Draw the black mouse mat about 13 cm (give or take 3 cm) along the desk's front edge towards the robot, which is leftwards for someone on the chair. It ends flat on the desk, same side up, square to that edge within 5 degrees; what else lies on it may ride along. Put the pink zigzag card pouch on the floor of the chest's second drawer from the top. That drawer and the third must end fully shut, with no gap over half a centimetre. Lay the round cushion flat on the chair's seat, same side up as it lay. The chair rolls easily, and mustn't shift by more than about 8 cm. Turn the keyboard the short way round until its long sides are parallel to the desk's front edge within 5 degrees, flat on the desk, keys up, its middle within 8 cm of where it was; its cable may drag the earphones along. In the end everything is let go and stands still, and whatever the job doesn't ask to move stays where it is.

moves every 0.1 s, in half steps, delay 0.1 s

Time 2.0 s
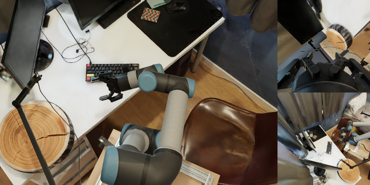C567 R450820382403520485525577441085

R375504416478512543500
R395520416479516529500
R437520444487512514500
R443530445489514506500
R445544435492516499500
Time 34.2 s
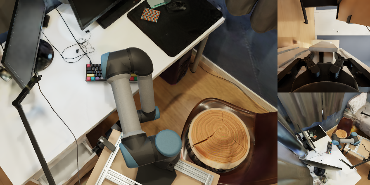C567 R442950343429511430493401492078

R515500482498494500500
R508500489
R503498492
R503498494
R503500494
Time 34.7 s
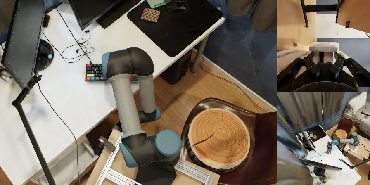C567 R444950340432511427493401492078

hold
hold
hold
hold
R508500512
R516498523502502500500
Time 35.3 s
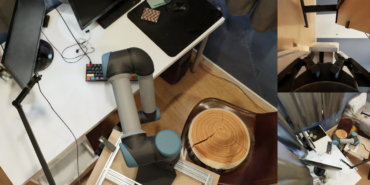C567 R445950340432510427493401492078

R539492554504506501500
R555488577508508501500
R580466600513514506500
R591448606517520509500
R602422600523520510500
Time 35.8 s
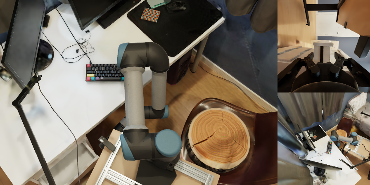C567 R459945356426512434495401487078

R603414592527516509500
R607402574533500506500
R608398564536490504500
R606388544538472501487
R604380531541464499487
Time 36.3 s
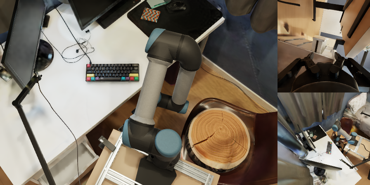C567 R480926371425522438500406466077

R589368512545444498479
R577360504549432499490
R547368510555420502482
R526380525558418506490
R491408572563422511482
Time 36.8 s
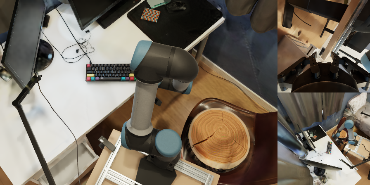C567 R497897374459548423525424440050

R470426608566426516491
R447448639562438517483
R436456643558446519491
R425466645552454517481
R421466644550456517490
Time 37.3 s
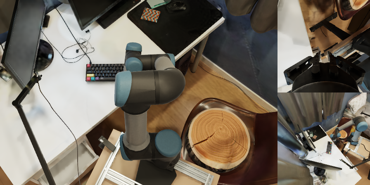C567 R487882403489582443568465436026

R415470643546458514482
R414474641544458514490
R411484643543456510484
R413488643544456506492
R413500643542456502493
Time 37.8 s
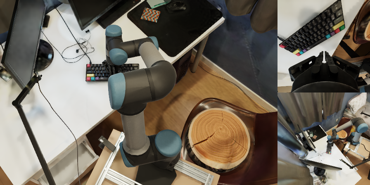C567 R468877435496596472589491456001

R414506641540458501500
R416516627535462500500
R421516614531468499500
R441516579520478500499
R458510553514484501499
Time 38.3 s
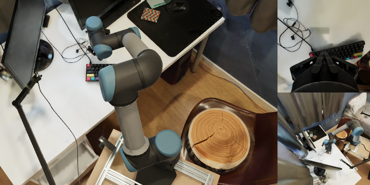C567 R452880460500600496598499479001

R480504523506492501499
R488500510
R496498501
R496496501
R496498501
R496498501
R496498501
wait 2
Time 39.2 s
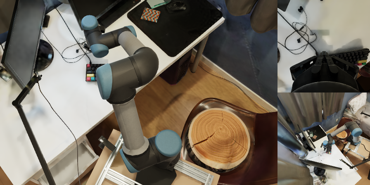C567 R449881464500600500599500484001

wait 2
R500514498
R501530496
R499562492
R498584489500502500499
R499574484
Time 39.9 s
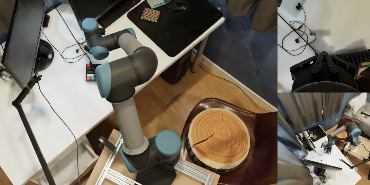C567 R448888464500600500599500484001

R500550480
R501520472
R501512470
R500504464500492500499
R497500463500486500499
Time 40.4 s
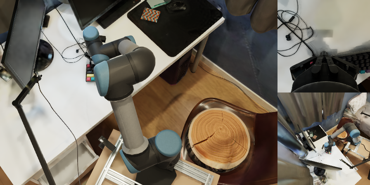C567 R448896459500600500599500484001

R494500456500480500499
R494500454500480500499
R494500452500478500499
R496498453500478500499
R498498453498480500499
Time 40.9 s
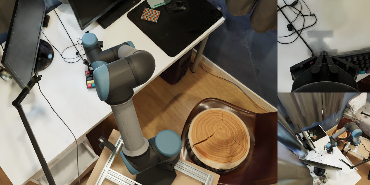C567 R447896450500600501600500499001

R500498453500480500499
R500500453500480500499
R501500451500480500499
R502500458498484500499
R502498466500486500499
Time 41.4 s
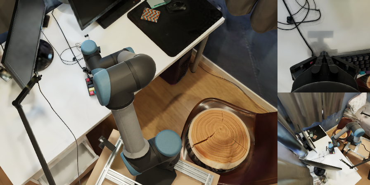C567 R447896440500600500599500514001

R501480482500492500499
R499464494
R502434502
R505416507
R533428498
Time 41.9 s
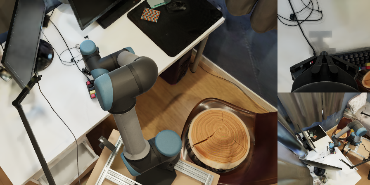C567 R447889438500600500598500518001

R559452490
R605482472
R628490464
R652498456
R654498457
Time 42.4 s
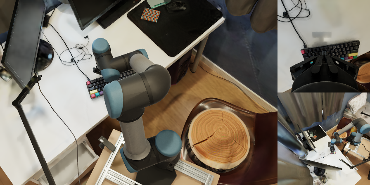C567 R466882433500600500598500519001

R656498455500502500499
R654498455
R637498460
R620498465
R582500476
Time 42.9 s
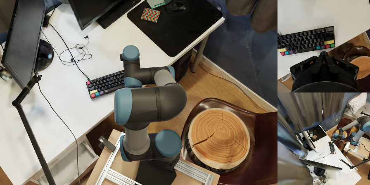C567 R501881423500600500598500518001

R556500484
R524500492
R511498496
hold
hold
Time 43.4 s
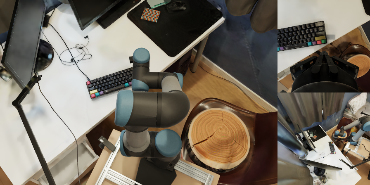C567 R508881421500600500598500518001

hold
R502516500
R502532502500502500499
R503562505
R503580505
R501572508
R498548512
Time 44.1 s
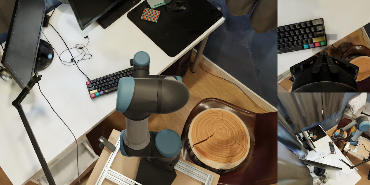C567 R508894422500600500599500517001

R494520519
R492510523
R490502531500494500499
R492502535500488500499
R491500541500482500499
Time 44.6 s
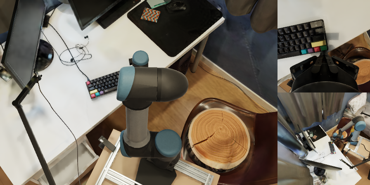C567 R507896427500600500598500519001

R490500543500482500499
R490500543500480500499
R490502543500480500499
R488502543500480500499
R486502542500482500499
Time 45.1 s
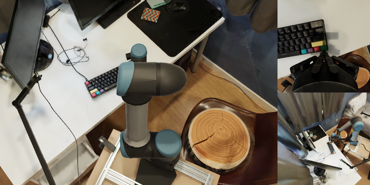C567 R505896436500600500594500533001

R485502540500482500499
R483502540500482500499
R483502540500480500499
R482502542500480500499
R485502536500484500499
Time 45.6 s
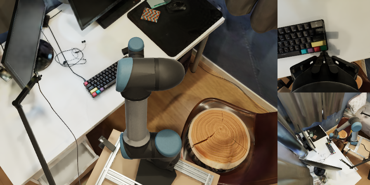C567 R502896446500600501588500547001

R486502530500488500499
R493498515500502500499
R499496508500514502499
R508488503498542502499
R511482504498560502499
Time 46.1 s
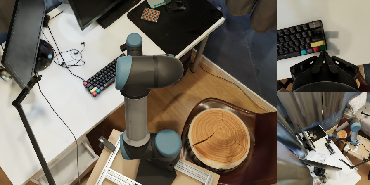C567 R500895450500600500589500546001

R515476507500574500499
R515474507500576500499
R515474507500578500499
R517472507500580500499
R517474507500580498499
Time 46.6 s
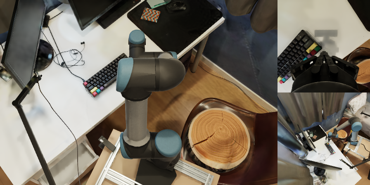C567 R503890451499600500599501484001

R517472509500580500499
R517474509500578500499
R519472509502578500499
R523480531500560500514
R527486552500544500507
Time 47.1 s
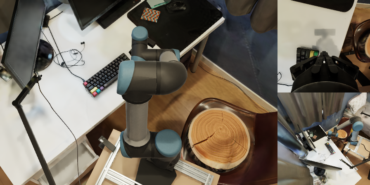C567 R507885453499600500576500435002

R534498583500518500521
R536504596500508498510
R539508609500500500528
R540508607500502500516
R542508607500500500527
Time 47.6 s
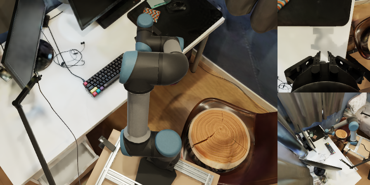C567 R515885475499600500567501425037

R540510607500500500516
R540510607500500500527
R540512607498500500516
R538510602498500500526
R537510598498500500514
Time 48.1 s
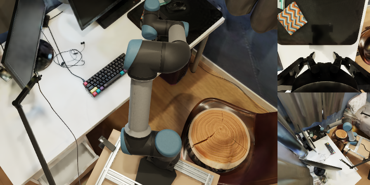C567 R523886499500600500567500426069

R528508570500500500516
R520508548500500500505
R511506520
R506506509
R502504500
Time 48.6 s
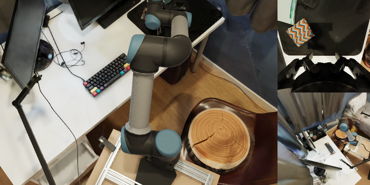C567 R527887509500600501567501425085

R502504500
R502504500
R502506498
R502504500
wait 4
R498512498
R498524498
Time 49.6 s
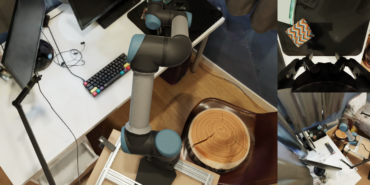C567 R527887509500600500567500425085

R496550497
R496566499
R496564497
R496550497
R496532497
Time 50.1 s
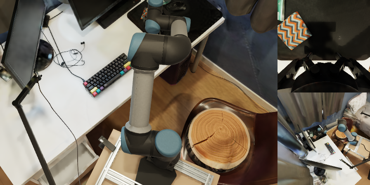C567 R527898509500600500567501425085

R496526499
R482514487
R470510474
R451506457
R442502449
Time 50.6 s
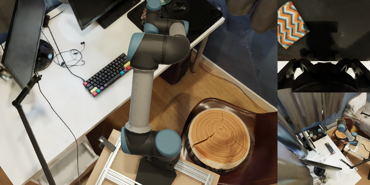C567 R524902507500600500567501425085

R435500444
R435498444
R435498446
R435498444
R435498444
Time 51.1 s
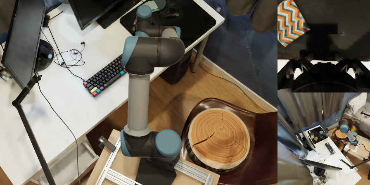C567 R511903495500600500566500425085

R435496444
R445498454
R456498464
R475480479
R486462489
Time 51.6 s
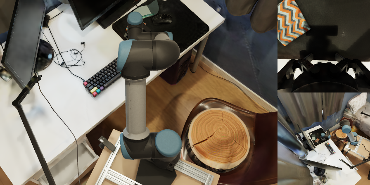C567 R500902485500600500567500425085

R496434499500492500500
R497422506500486500500
R498438522500462500500
R502468535500444500500
R504492545502426500500
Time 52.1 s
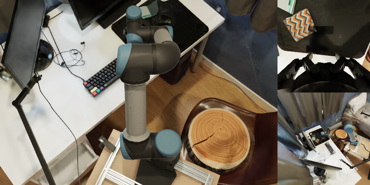C567 R500891487500600499576500436085

R506496546502422500500
R506498548502418500500
R506500546500418500500
R506500546500418500500
R506500546500420500500
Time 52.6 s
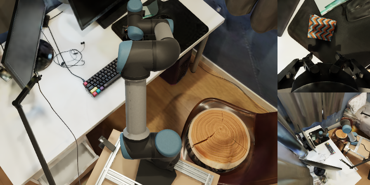C567 R501891497500600500600500493085

R508500548500420500500
R508502548500420500500
R508502548500418500500
R506502546500418500500
R506500546500420500500
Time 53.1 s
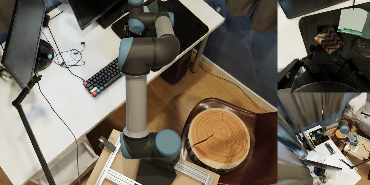C567 R502891507500600500584501554085

R508500546500420500500
R508500544500426500500
R507502540500432500500
R503502527500454500500
R503502519502470500500
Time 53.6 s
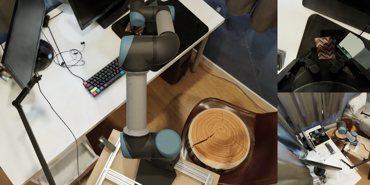C567 R504891517500600499541501591085

R501500506500488500500
R501498504
hold
hold
hold
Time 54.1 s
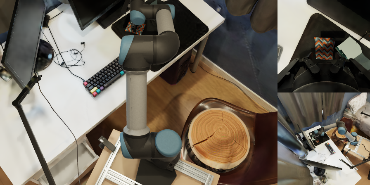C567 R504891518500600499532501595085

hold
R505512497
R509524496502502498500
R509532494
R507530495
R503530496
R502530498
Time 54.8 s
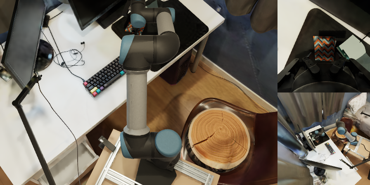C567 R505896518500600501533499594085

R500526498
R500520498
R500512498
R500506498
hold
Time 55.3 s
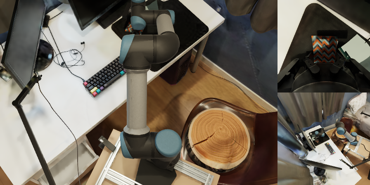C567 R505901518500600500533499594085

hold
R500502498
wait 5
R500498498
R500496498
R500496498500500500474
R500496500500500500474
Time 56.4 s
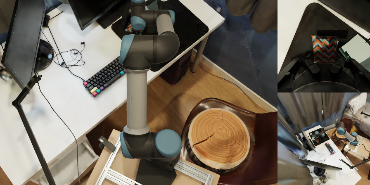C567 R505901518500600501533499594084

R500496500500500500477
R501496494498500500482
R501498496498500500482
R500500500500500500482
hold
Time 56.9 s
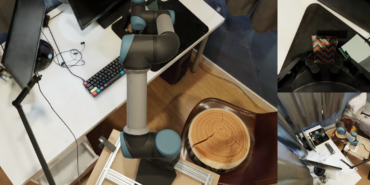C567 R506900517500600500533500594078

hold
R500498500
hold
R500484500
R500472500
R500448500
R500434502
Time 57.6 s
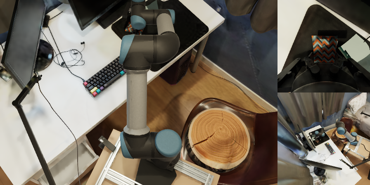C567 R506897517500600500533500594078

R499436504
R499450504
R499472504
R499482504
R499488504
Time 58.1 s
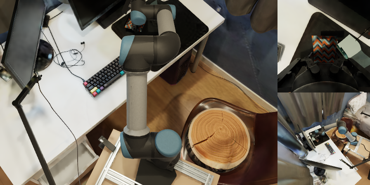C567 R506889517500600500533500594078

R499488504
R499488504
R500492502
R500496502
hold
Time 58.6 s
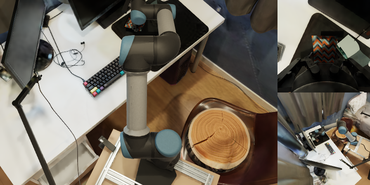C567 R506888517500600500533499594078

hold
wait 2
R490496490497502504490
R477494480495504507490
R448484450487508514490
R426478428480510521490
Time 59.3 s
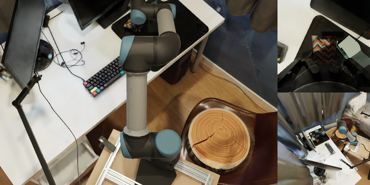C567 R502887514496600498535504594078

R402470399473516526490
R392468387468520529490
R388466376462522528490
R390466377461522527490
R395466373457524525490
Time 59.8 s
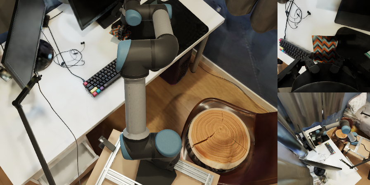C567 R481880492476594478544531584078

R397468372455526522490
R402466368452528520490
R402466368450528517490
R404464367445528514490
R406464365443526512490
